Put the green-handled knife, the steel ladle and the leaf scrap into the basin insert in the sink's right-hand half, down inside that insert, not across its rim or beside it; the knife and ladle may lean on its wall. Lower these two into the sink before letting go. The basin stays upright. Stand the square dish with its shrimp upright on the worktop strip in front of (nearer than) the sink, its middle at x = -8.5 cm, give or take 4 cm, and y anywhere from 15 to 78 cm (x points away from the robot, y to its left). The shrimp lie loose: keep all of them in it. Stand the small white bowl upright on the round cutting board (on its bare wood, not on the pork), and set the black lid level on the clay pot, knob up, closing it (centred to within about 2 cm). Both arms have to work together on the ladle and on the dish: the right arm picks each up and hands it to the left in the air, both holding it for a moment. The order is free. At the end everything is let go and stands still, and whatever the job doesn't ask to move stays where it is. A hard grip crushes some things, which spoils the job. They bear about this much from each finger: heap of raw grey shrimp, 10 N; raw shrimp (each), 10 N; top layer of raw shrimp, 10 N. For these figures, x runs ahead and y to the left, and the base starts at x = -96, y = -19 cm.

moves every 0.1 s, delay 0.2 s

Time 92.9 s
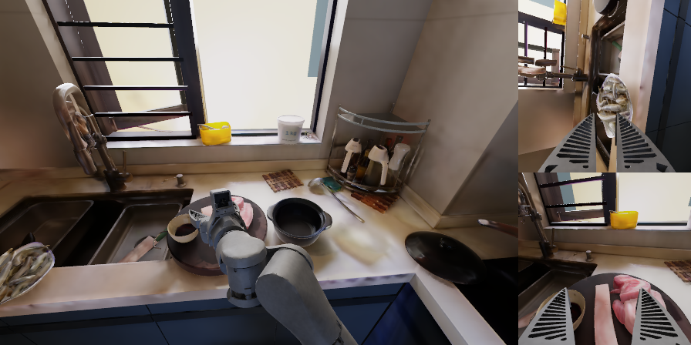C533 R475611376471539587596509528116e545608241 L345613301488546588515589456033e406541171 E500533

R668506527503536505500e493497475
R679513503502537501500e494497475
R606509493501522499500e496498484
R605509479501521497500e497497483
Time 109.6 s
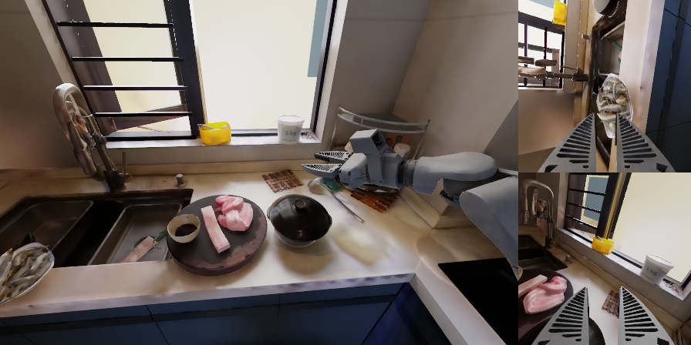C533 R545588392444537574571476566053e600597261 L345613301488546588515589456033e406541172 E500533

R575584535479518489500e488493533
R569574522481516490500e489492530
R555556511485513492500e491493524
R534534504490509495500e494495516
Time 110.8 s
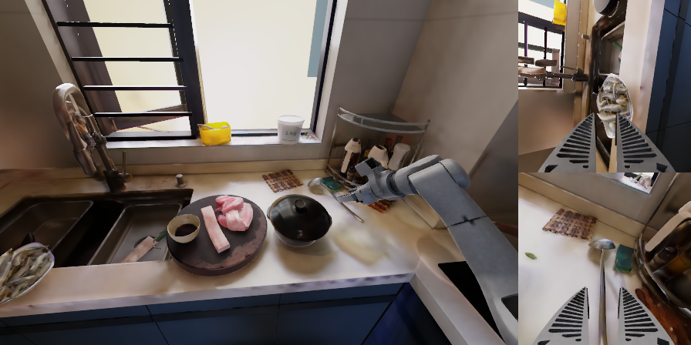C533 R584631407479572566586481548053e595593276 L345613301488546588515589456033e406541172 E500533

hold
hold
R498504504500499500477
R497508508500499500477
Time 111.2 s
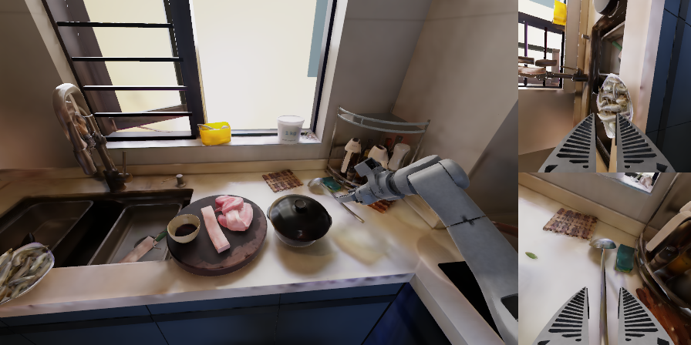C533 R584631407479572566586481548053e594593276 L345613301488546588515589456033e406541172 E500533

R497510510501499500489
R498509511
R497510511
R497510512
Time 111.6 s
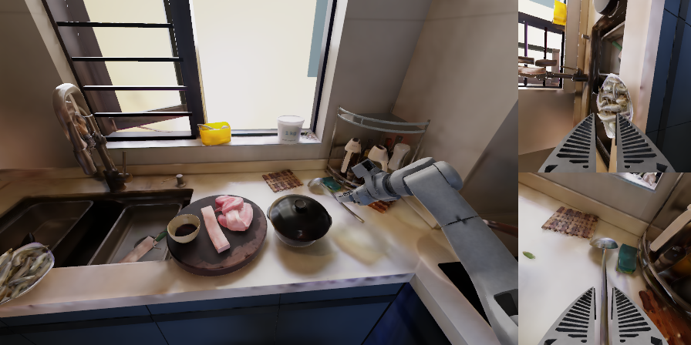C533 R583635410478572566585481549029e593593278 L345613301488546588515589456033e406541172 E500533

R497509512500499500500
R498506509
R499504508
R498504507
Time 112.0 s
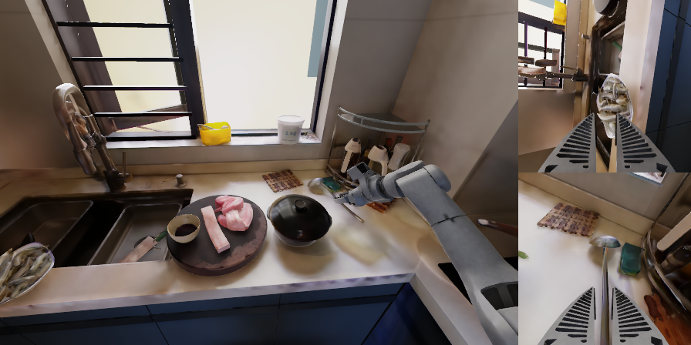C533 R582639413478573565585481550029e590593280 L345613301488546588515589456033e406541172 E500533

R499505507
R499505507
R499505507
R499505508
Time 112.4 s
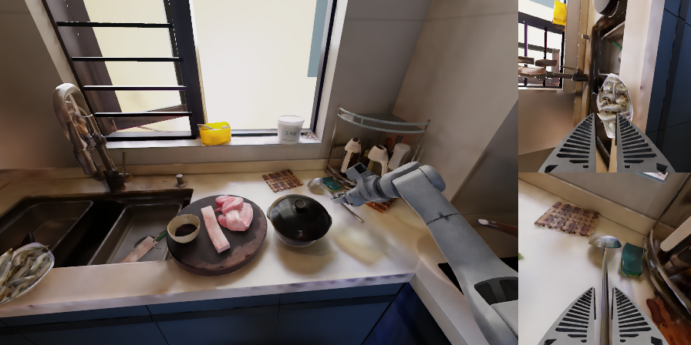C533 R581641415478573565585481550029e589593281 L345613301488546588515589456033e406541172 E500533

R500502506
R500500503
R500499502501500500471
R501499501501500500471
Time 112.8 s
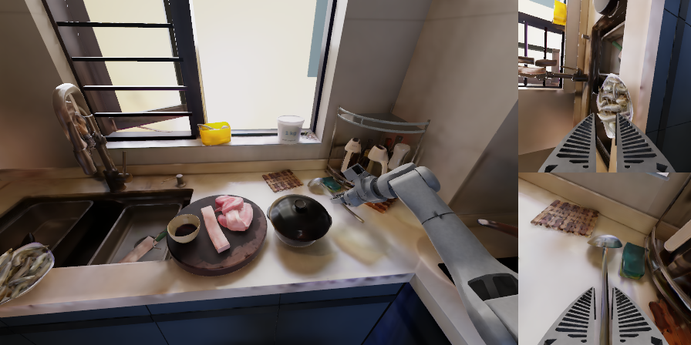C533 R580643417478573565585481550029e588593282 L345613301488546588515589456033e406541172 E500533

R501499501501500500488
R501500501501500500490
R502500501500500500490
R502500500500500500490
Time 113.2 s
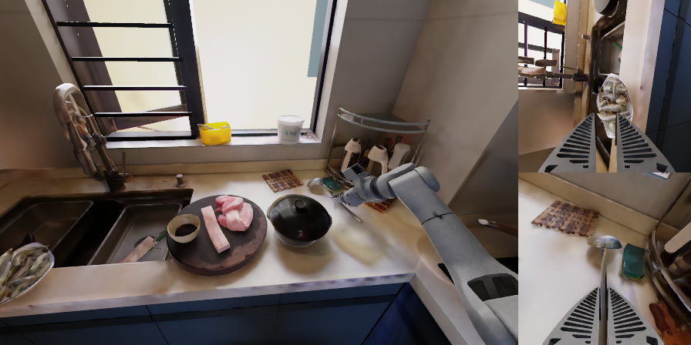C533 R580643417477572566584481550011e588593282 L345613301488546588515589456033e406541172 E500533

hold
hold
R500496500
R500492500
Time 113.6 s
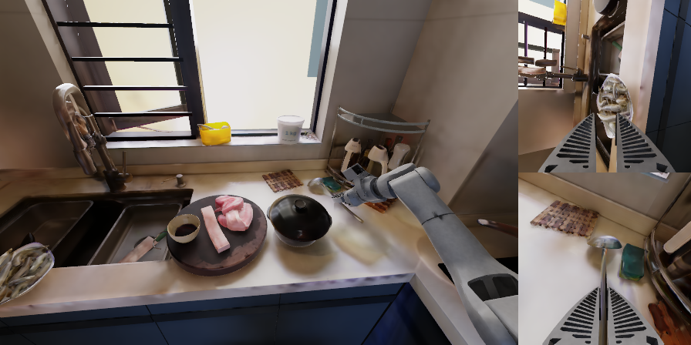C533 R580642417478572566584481550011e588593282 L345613301488546588515589456033e406541172 E500533

R500487500
R500483501
R499482501
R499482501
R499483501
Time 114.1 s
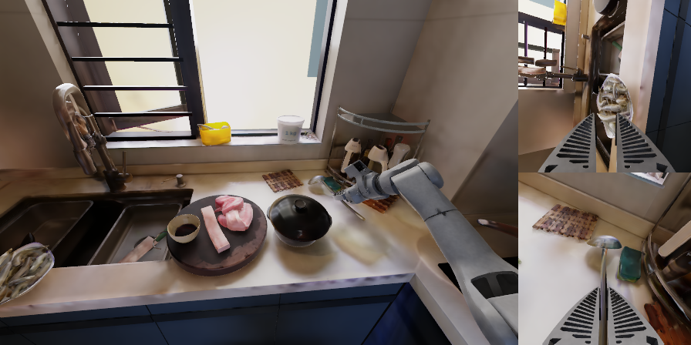C533 R581638417477572566585481550011e589591283 L345613301488546588515589456033e406541172 E500533

R499483501
R498483501
R498489501
R498495501
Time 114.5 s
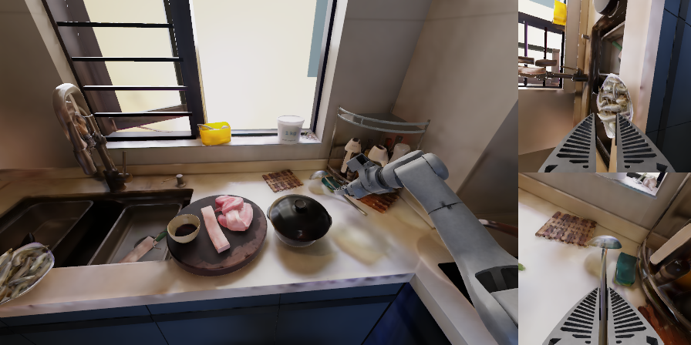C533 R581631417477572566585481550011e590590284 L345613301488546588515589456033e406541172 E500533

R498499500
R498499500
hold
hold
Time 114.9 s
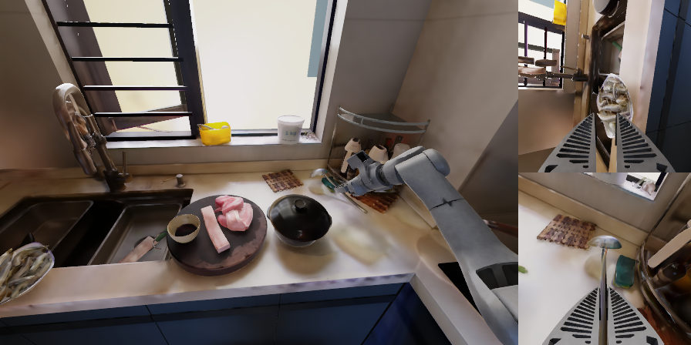C533 R580630417477572566584481550011e591589285 L345613301488546588515589456033e406541172 E500533

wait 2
R494498503501498499490e499500501
R475490511505492495490e498499502
R447479521511484491490e498498504
R420469526516477488490e498497505
R394463521520470488490e498496507
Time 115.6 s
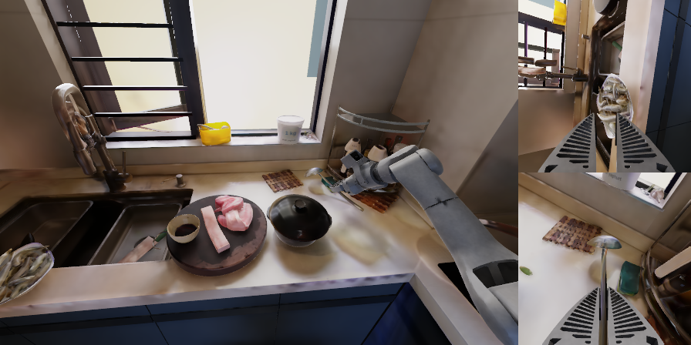C533 R570628421475570567577472558011e590589286 L345613301488546588515589456033e406541172 E500533

R373461508522466489490e498496507
R360465488522464491490e499495507
R357470466521463493490e501494506
R366476447519463496490e502494505
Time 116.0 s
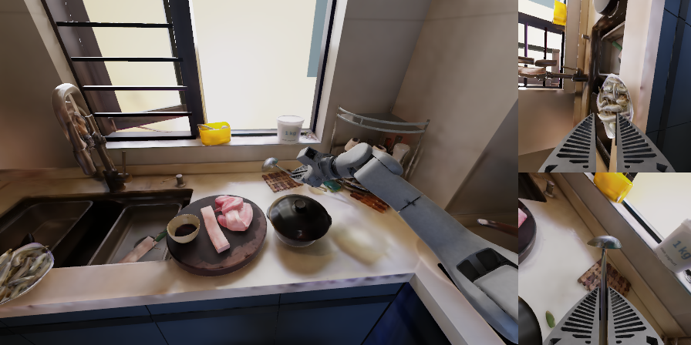C533 R521617423453556568538443573011e589588288 L345613301488546588515589456033e406541172 E500533

R383483435516466500490e503495504
R406490432512472502490e504495503
R433494441508478502490e503496503
R461493463504487502490e502497503
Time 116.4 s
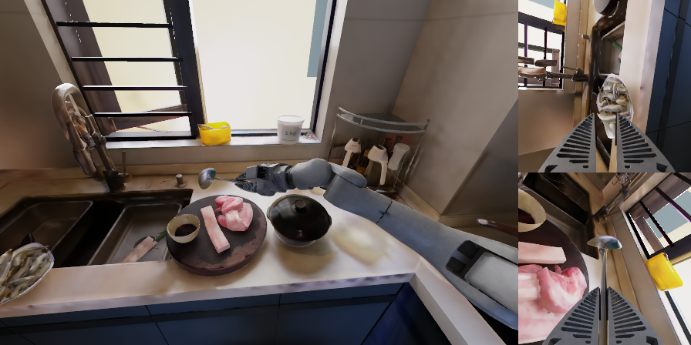C533 R473613398426545550502427568011e590586289 L345613301488546588515589456033e406541172 E500533

R485494486502495501490e501498502
R496495497
R499497500
R499498500
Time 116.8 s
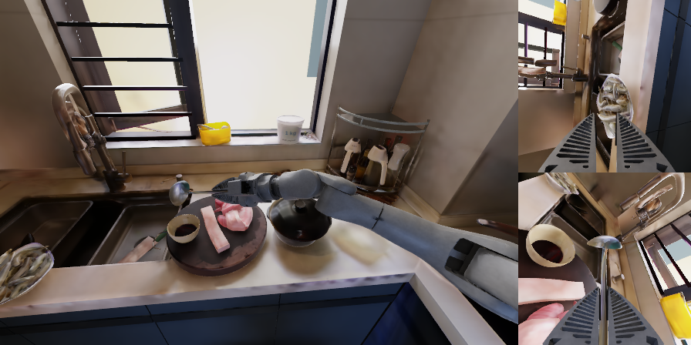C533 R464612389421543543495425566011e591585290 L345613301488546588515589456033e406541172 E500533

R499498500
R499498500
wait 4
L505500510501501499500e496502504
L522500538502505498500e487509512
L547496575503509496500e477519525
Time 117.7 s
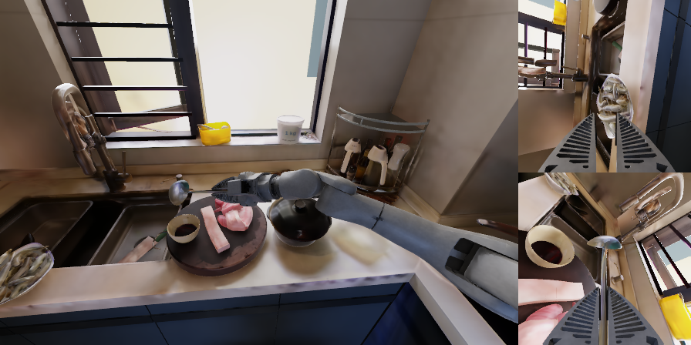C533 R464612388420542543495424565011e591585290 L345614302489546588515589456033e404543174 E500533

L574487603504513495500e469524537
L600476616505517495500e464525549
L567480573503511497500e477515534
L577474566502512498500e478511538
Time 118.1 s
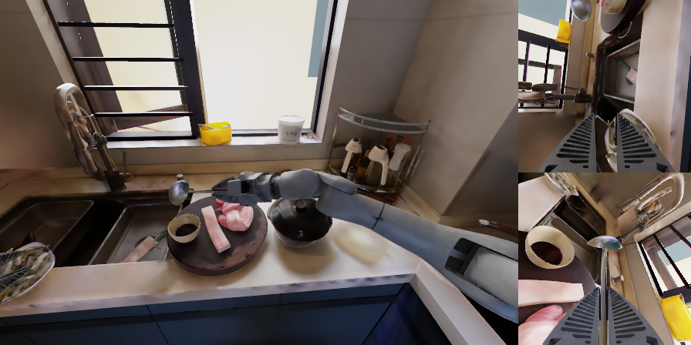C533 R464612389420542543495424565011e591585290 L372612337506543590514589457033e396549184 E500533

L609473571500516497500e473511553
L635464568500520498500e471506564
L625467545498518501500e476499561
L605475523496516503500e483494553
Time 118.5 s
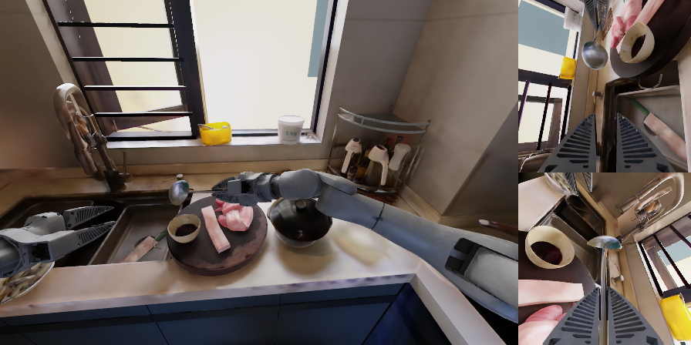C533 R464612389420542543495424565011e591585290 L412603362526543587509588454033e386553202 E500533

L578483509497512503500e489492541
L547489503498507502500e494493526
L520495501499503501500e497496511
L505497501
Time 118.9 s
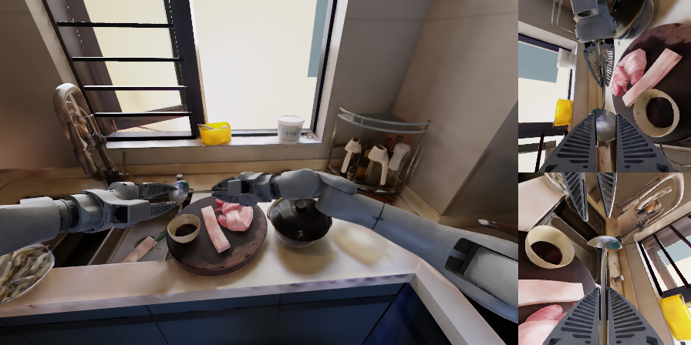C533 R464612389420542543495424565011e591585290 L444597368539548579499586448033e380551219 E500533

hold
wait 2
L503503505
L505506509
L504505513
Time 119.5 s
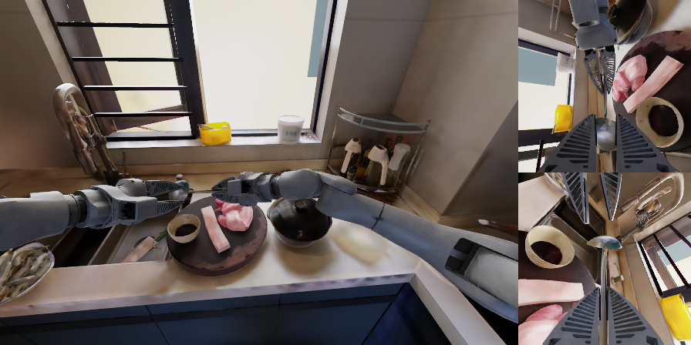C533 R464612389420542543495424565011e591585290 L446597368540548578498585448033e379550222 E500533

L503505514
L503505514
L503504514
L503504513
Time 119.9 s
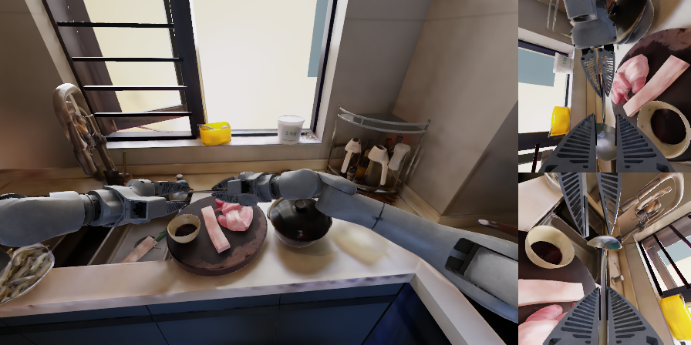C533 R464612389420542543495424565011e591585290 L448601373540548578498585448033e379549228 E500533

L502503512
L501501508
L501501508e501507507
L501503508e501510507
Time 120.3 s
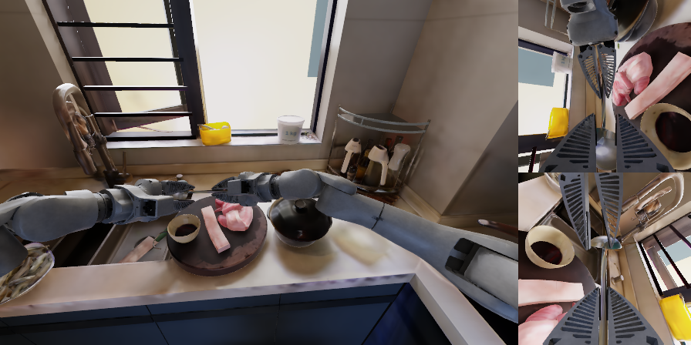C533 R464612389420542543495424565011e591585290 L450602376540548578498585448033e378548233 E500533

L499499511
L499499510
L500500508
L500501507e502509505
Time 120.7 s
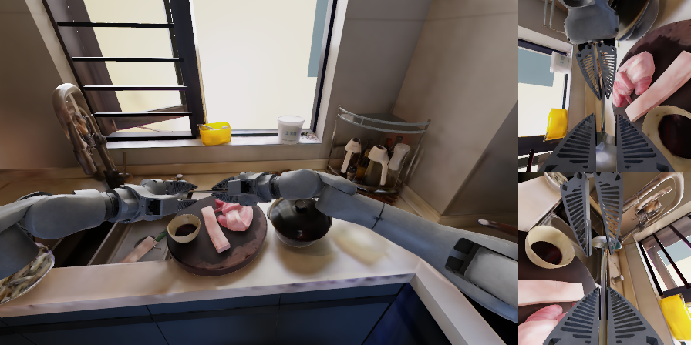C533 R464612389420542543495424565011e591585290 L451604379540549578498585448033e379550236 E500533

L500501506e502513504
L500498507500500499500
L499499505
L500500504
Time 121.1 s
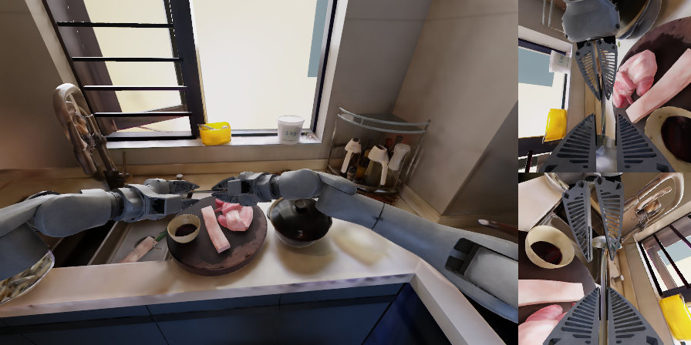C533 R464612389420542543495424565011e591585290 L452605381540549578498585448033e379552238 E500533

L502501503e502510502
L502500504e502512502
L501498504
L500499504
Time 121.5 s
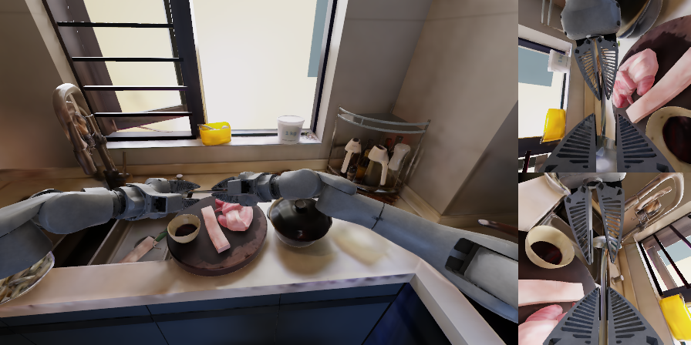C533 R464612389420542543495424565011e591585290 L453606382540549577498585447033e379553239 E500533

L500501503
L500500503
L500500503
L500500503e502508501
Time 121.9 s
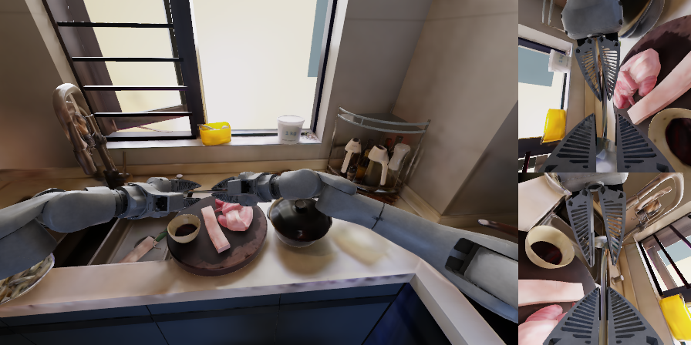C533 R464612389420542543495424565011e591585290 L453606383540549577498585447033e380555240 E500533

L500500503e502509501
L501500503
L501501503
L500501503
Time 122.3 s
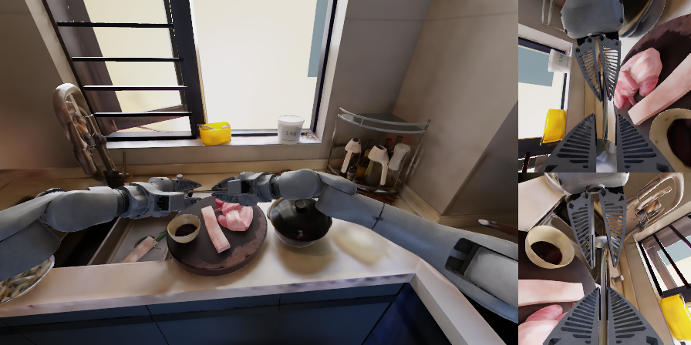C533 R464612389420542543495424565011e591585290 L453606383540549578499585447033e380556240 E500533

L499500504
L499500503
L499499502501499501466
L499499502501499501466
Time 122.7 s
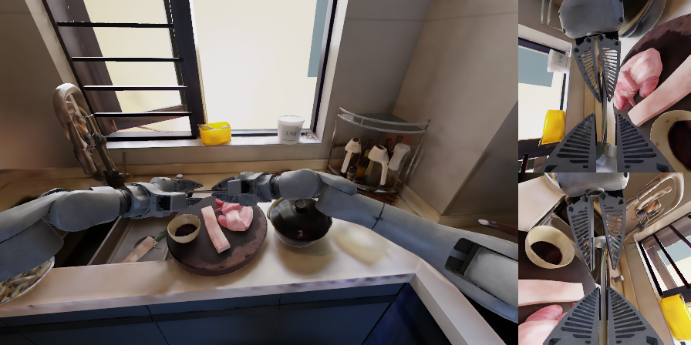C533 R464612389420542543495424565011e591585290 L454607384540549577498585447033e380557241 E500533

L500499501500500500484
L500500500500500500489
L500500500500500500489
L500500500500500500489
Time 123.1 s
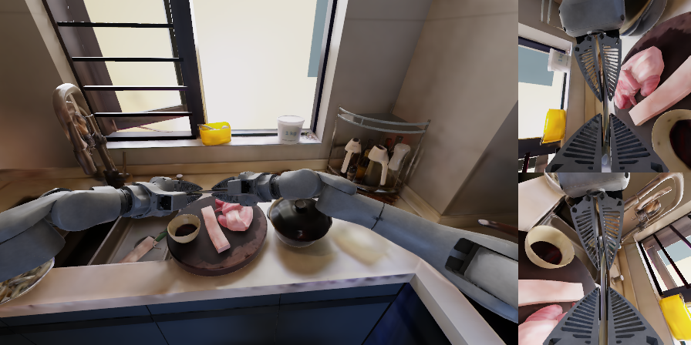C533 R464612389420542543495424565011e591585290 L454607384540549578498585448011e380557241 E500533

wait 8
R500500500500500500525
R500500500500500500525
R500500500500500500521
R500500500500500500505
hold
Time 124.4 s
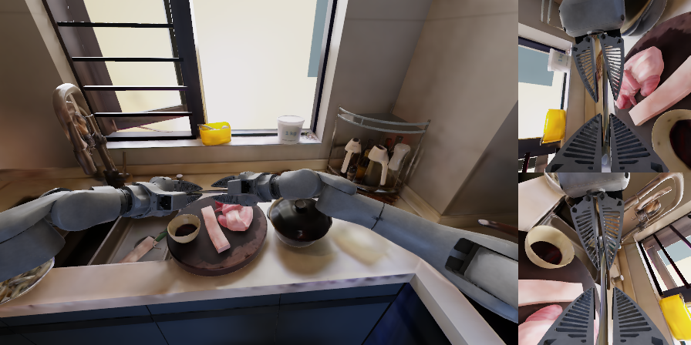C533 R464612389420542543495424565033e591585290 L454607384540549578498585448011e380557241 E500533

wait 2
R504498497
R508496495
R512496495
R512498496
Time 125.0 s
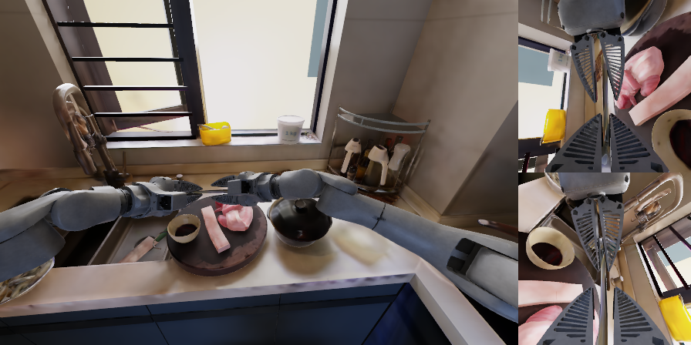C533 R464610387420542543495424565034e592585289 L454607384540549578498585448011e380557241 E500533

R511499497
R510499497
R509500497
R508500498
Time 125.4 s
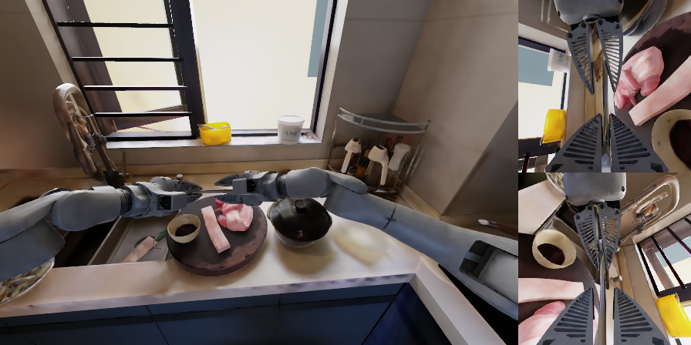C533 R468608386420542543495424565034e595584288 L454607384540549578498585448011e380557241 E500533

R508500498
R507500498
R507500498
R507500499
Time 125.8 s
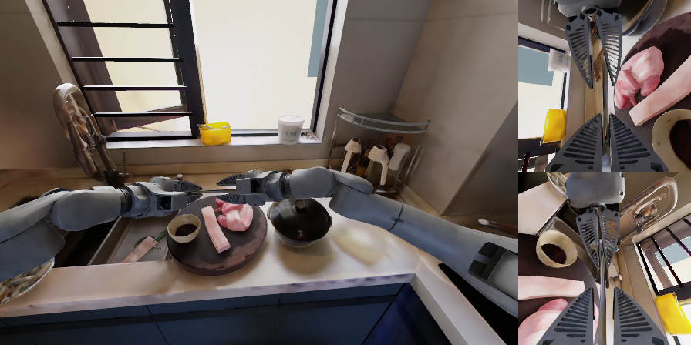C533 R470607384420542543495424565034e598584287 L454607384540549578498585448011e380557241 E500533

R506501499
R505501499
R505501499
R505501500
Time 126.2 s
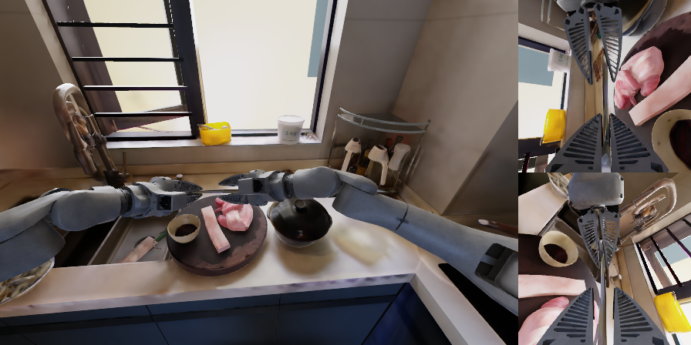C533 R471607384420542543495424565034e599583286 L454607384540549578498585448011e380557241 E500533

R504501500
R504501500
R505501500
R505501500
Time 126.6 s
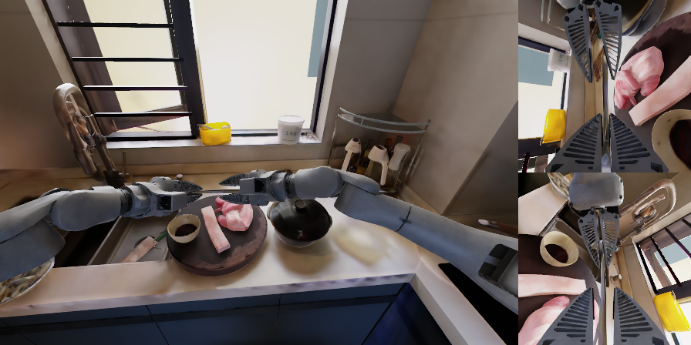C533 R472606383420542543495424565034e600583286 L454607384540549578498585448011e380557241 E500533

R504500499
R504500499
R504501499
R505501499
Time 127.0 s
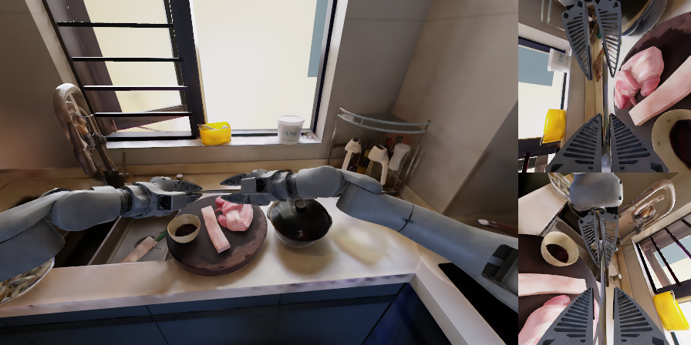C533 R473606383420542543495424565034e601583285 L454607384540549578498585448011e380557241 E500533

R505501499
R505501500
R504502500
R503502501
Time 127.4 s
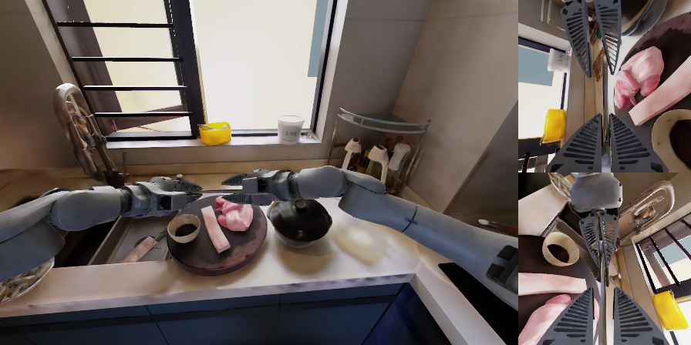C533 R474605382420542543495424565034e601583285 L454607384540549578498585448011e380557241 E500533

R502502501
R502501501
R502501501
R501502501
R501502500
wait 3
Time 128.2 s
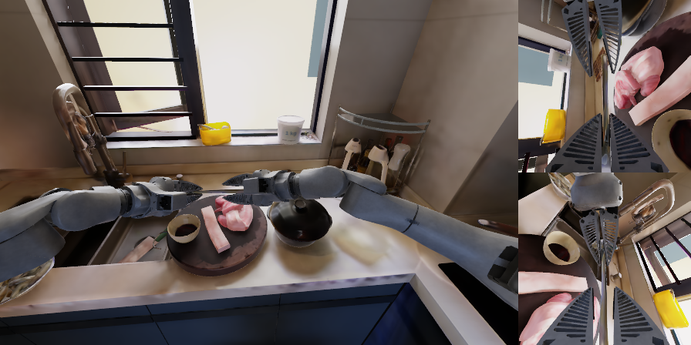C533 R474606382420542543495424565034e602583285 L454607384540549578498585448011e380557241 E500533

hold
L471502507498493498490e501506494
L407509515491476493490e504518481
L357524506484463486490e508527470
L378529490486468485490e509525472
L443522488492484491490e505513485
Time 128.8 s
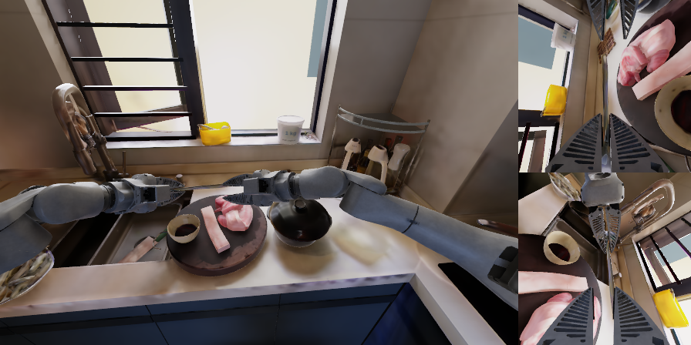C533 R474606382420542543495424565034e602583285 L422608388522554581521579442011e381561237 E500533

L489511494497496497490
L499502499
hold
hold
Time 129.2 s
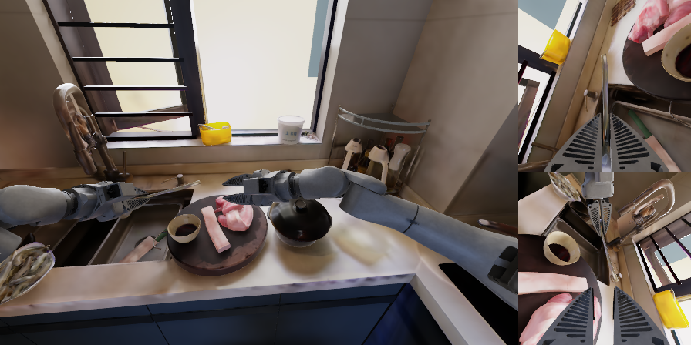C533 R474606382420542543495424565034e602583284 L407614385515558580535573441011e383566232 E500533

L494506501498498499490e500501503
L478518503493493495490e501503511
L460531506487487490490e501504523
L449537507483481485490e502503533
L450536505481479481490e502500539
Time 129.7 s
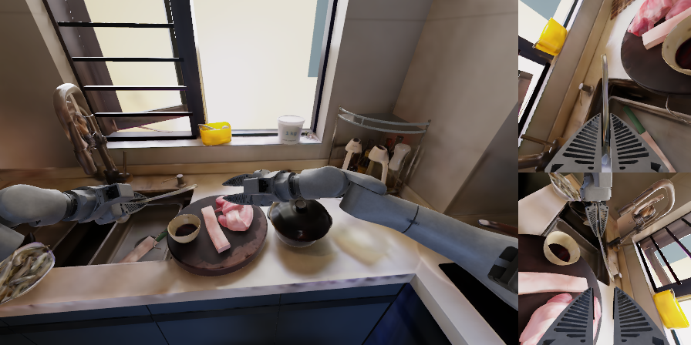C533 R474606382420542543495424565034e602583284 L400623385513566574545563437011e383566237 E500533

L459530501481479478490e502496542
L472519499482480477490e502492542
L484508499484482479490e502490538
L492498500488486482490e502489530
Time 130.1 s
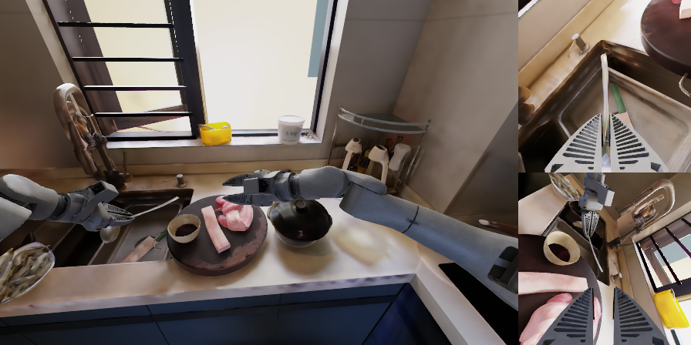C533 R474606382420542543495424565034e602583284 L385640383517581556576526440011e384566250 E500533

L497493503494491488490e501492519
L498493504498496495490e500496508
L499496502
L499498501
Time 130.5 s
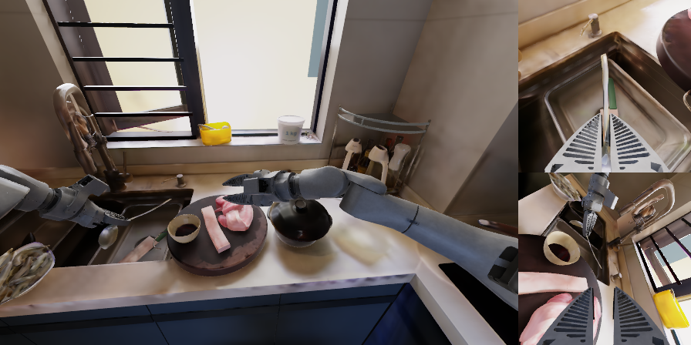C533 R474606382420542543495424565034e602583284 L384640383524584549586505449011e384563259 E500533

hold
hold
L499506500
L499512500
L500515500
